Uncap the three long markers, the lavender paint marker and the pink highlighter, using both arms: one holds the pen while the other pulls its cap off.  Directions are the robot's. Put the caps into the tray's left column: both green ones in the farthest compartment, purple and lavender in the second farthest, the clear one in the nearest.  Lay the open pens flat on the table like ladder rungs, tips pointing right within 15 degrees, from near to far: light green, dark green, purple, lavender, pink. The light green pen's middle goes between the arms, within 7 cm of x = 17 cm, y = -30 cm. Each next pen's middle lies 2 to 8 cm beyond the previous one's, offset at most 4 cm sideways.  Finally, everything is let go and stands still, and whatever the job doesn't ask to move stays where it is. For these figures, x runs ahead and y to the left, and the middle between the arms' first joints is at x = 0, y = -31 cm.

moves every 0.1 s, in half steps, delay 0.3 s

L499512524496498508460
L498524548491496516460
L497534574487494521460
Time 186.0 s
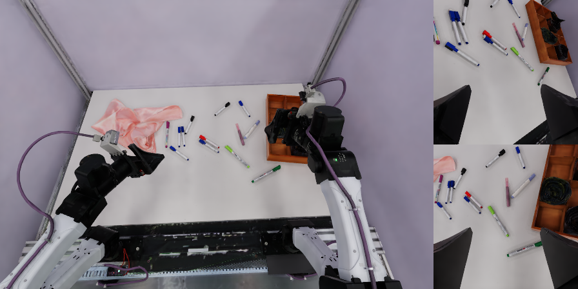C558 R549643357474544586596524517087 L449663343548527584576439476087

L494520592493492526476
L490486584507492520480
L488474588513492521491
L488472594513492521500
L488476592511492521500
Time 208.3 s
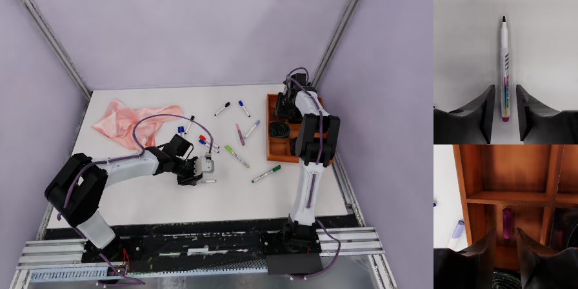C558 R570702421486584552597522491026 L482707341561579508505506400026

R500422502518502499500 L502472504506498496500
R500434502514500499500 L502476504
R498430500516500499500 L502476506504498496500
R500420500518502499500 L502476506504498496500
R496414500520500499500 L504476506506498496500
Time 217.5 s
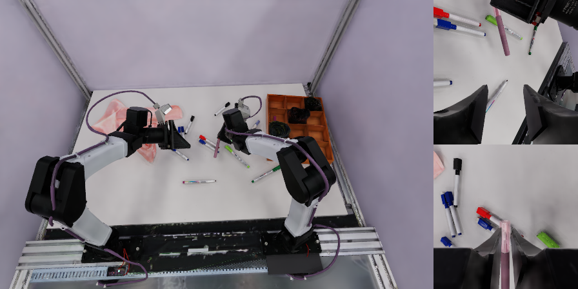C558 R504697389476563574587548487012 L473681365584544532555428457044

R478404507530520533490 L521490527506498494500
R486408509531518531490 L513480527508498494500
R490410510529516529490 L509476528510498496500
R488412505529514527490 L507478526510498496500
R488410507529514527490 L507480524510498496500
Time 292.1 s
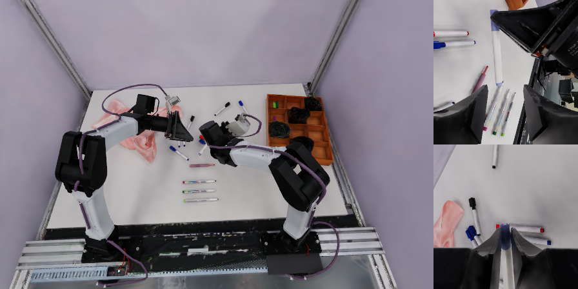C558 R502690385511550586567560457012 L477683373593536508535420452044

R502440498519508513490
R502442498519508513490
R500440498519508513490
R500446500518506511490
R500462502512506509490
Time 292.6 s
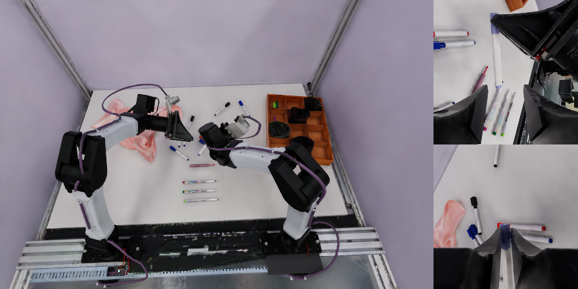C558 R501690384511548587566561457012 L477682373593536508535420452044

R502484502506504504490
R502504500
R500510498
R498512498
R498510498
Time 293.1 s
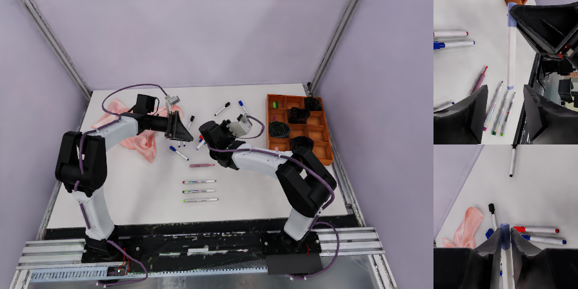C558 R501681385512541590561569461012 L477682373593535508535419452044

R498510498
R498510498
R498510498
R498510498
R498508500
R498508500
R498508500 L514504499502502500500
R498508500 L528508497
R498506500 L544512498504504498500
L552516500
L548520506
L544520510
L537522514504494502500
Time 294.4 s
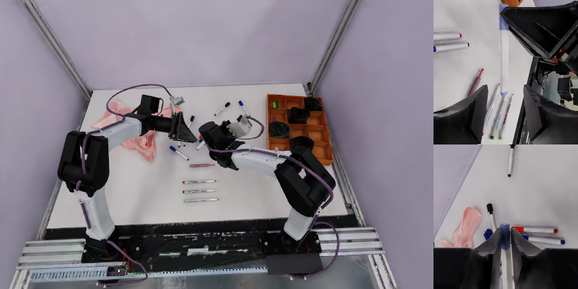C558 R501683385512541590561568460012 L482683372594534505532419451044

L535524516504492504500
L521522515504492504500
L509516516504492504500
L497510518504492504500
L493508516504492504500
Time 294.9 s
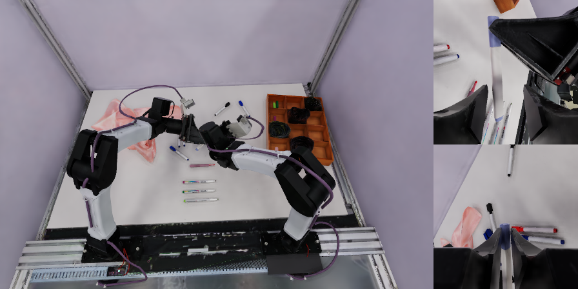C558 R501683385512542590561568460012 L491685371594533502530419450044

L493508516504492504483
L491508516504492504483
L491508514504492504487
L491506514504494502500
L491506514504494502473
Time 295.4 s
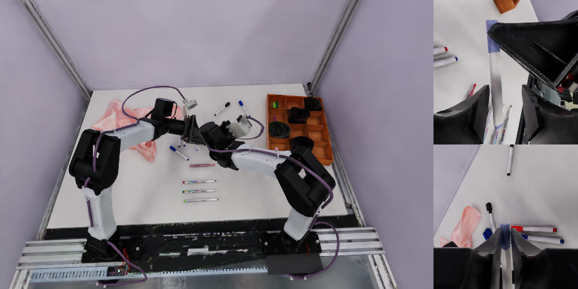C558 R501683384512542590561568460012 L492685370594533502530419450034

L493506514504494502473
L493504512504494502482
L496498506504498500489
L496498506504498500489
L496498506504498500489
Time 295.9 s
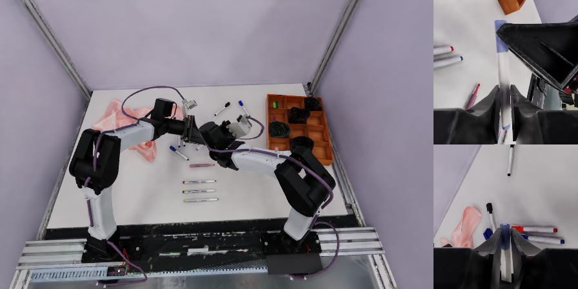C558 R501683384512542590561568460012 L492687371594535504532419451012

R514490507504506498490 L494504496498500500490
R527484515506512498490 L493510486492502502490
R527484515506512498490 L493510486490502502490
R535478520510516496490 L491512480486502503490
R539472520512518497490 L489516473482504503490
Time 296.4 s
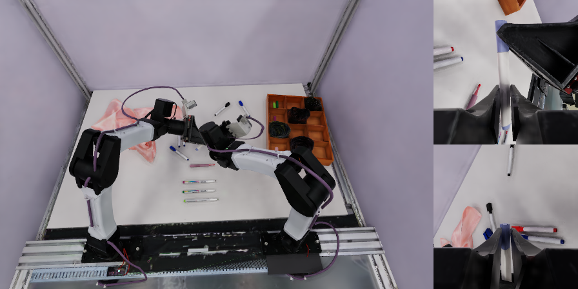C558 R501683384512542590561568460012 L492687372594534504532419450012

R543470522512520497490 L487518471480504503490
R549468524514524497490 L488520467478504503490
R553464527516526497490 L486522463476504503490
R557462529516528497490 L486522461474504505490
R561460531518528497490 L486524459472504505490
R565456533518532497490 L484524457470506505490
R569454533520534497490 L484526453468506504490
R569454533520534497490 L484526455468506504490
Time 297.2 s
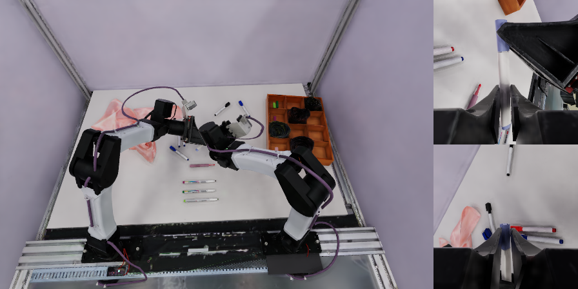C558 R501683384512542590562568460012 L492687371594534504532419450012

R569454533520534497490 L484524455468506504490
R567454533520532497490 L484524455468506504490
R567454533520532497490 L484526455468506504490
R567454533520532497490 L484524455468506504490
R563456531520532497490 L484524457470506505490
R524468511512514499490 L491514476480502505490
R477486487 L502500494
R461500480498486502490 L506496502
R467504482496488502490 L506494506
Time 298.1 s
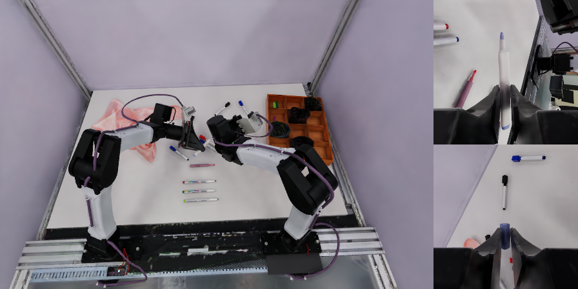C558 R515678391531534589555570455012 L489691366593536498532414461012

R480510489494490500490 L508494508508500500490
R492512496494494500490 L508494508508500500490
R496512498494494500490 L508494508508500498490
R496512498494496500490 L506494510506500500490
R498512498494496498490 L504496508506500500490
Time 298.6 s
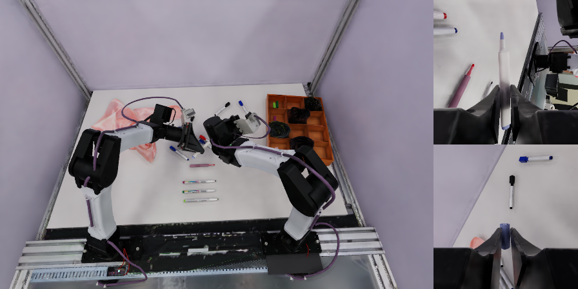C558 R511676390529531591555572458012 L488691364593537496533413464012

R500508498 L504498508
R502504500 L502504502
L500506502
L500506502
L500504502
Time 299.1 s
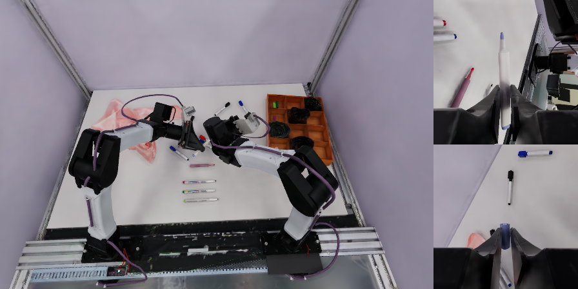C558 R510677389527533590557570457012 L489690366593536497532413462012

hold
hold
hold
hold
R525504515494494496490 L498506492512506505490
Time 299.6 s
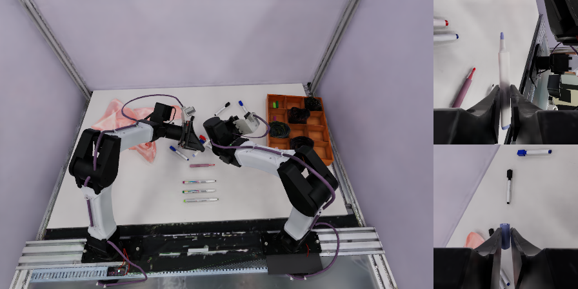C558 R510677389527534590557570457012 L489690366593537497533414462012

R551510528485486487490 L497510486522514511490
R549508526486486489490 L497510486520514511490
R559514529481480485490 L495508480521516513490
R553522525477472483490 L491508478523518515490
R549530522475470481490 L489510477521518515490
R561532529471470479490 L491506476525520517490
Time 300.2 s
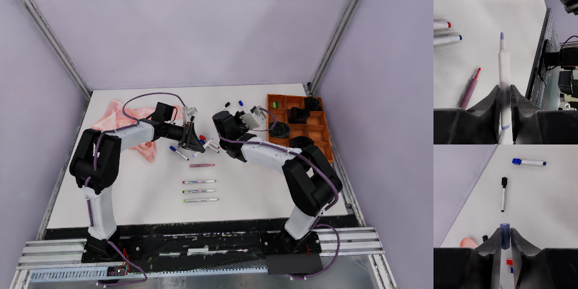C558 R518677393526537589561566455012 L489692366592540496533419452012

R563530531471468479490 L491504476529520517490
R551522528473468483490 L489504473525520517490
R553524533473466481490 L487500473527520517490
R555534533469464479490 L487492475531520515490
R547542528469466481490 L489488479529518513490
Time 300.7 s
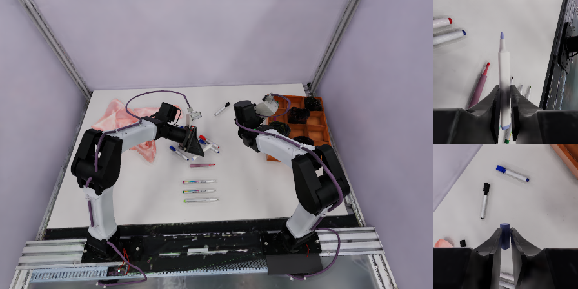C558 R531680399519547586573552455012 L489696363587549493534430437012

R555552531467466478490 L489482477531520513490
R557556529465466478490 L487484475533522516490
R551552526467468480490 L485486475529520515490
R557548529467468480490 L485488473531520515490
R561548527465466480490 L483490471531520517490
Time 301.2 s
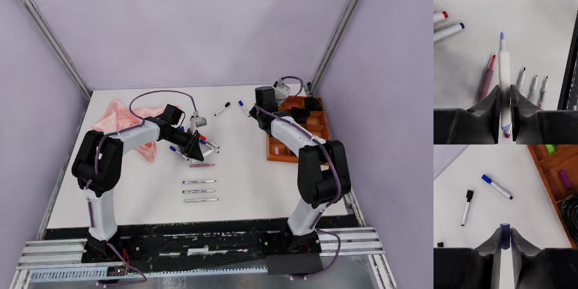C558 R545680407512558581585536462012 L488699360581559492531447421012

R553548525467468482490 L483492471527518515490
R561552525467468480490 L481498469527520517490
R563556521465468480490 L479502469529520519490
R551552518467470484490 L477504469523518517490
R553560521465470482490 L477504469527520519490
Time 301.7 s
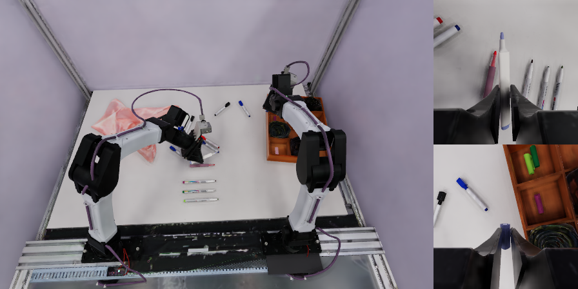C558 R557682415509567574593521469012 L488700358575566494524464410012

R553568517463470482490 L479502471533522522490
R540586510463474486490 L475516469533520522490
R528604501462480492490 L476528465531520519490
R513616489464486496490 L475540473527516515490
R501616488466488500490 L479546485527514511490
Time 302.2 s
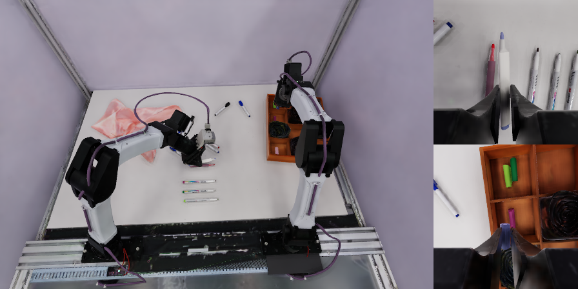C558 R570687423508577563598504483012 L487703354566575497513485402012

R496606492472490501490 L486538495522508507490
R496598496476492503490 L492528502516504503490
R496572498482496503490 L498510506510502498490
R496550496488498503490 L498504502506500498490
R496534496492498504490 L494504496
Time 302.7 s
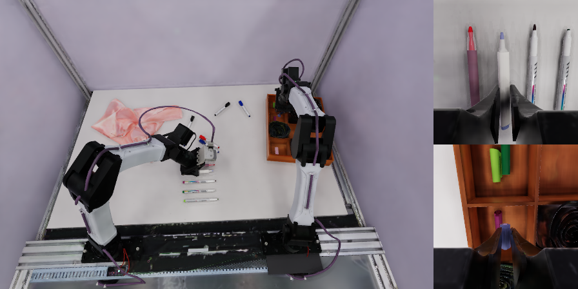C558 R572702422507586550599498489012 L483712349559580500505496400012

R496526496496498504490 L490506490
R496524498496500504490 L489506487
R496524498496500504490 L489506487
R496524498496500504516 L490502490498498502515
R496522498496500504516 L492502492498498502515
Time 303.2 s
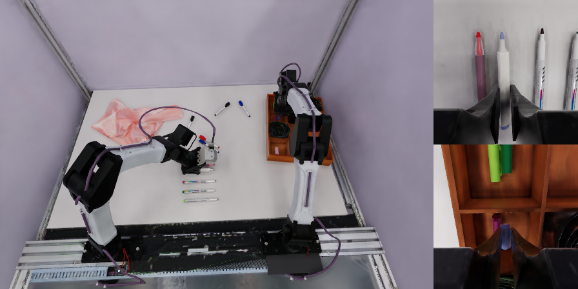C558 R572707422507588546600498490012 L484713351561579504504501400012

R498516498498500502515 L492500492498498502514
R500512498 L492502490
R502510498 L494502492
R502508498 L494502494
R502508498 L496500496
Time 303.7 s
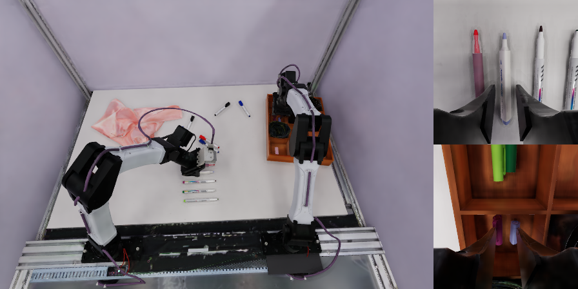C558 R571709422505589545600499491026 L484713350561579504504502400026

R502484500504502500500 L498484498500500500500
R504462500508502500500 L500468500504500498500
R502430502514502499500 L504442506510500492500
R504400504520502499500 L511418515517500487500
R504370504526502499500 L495394514523500483500
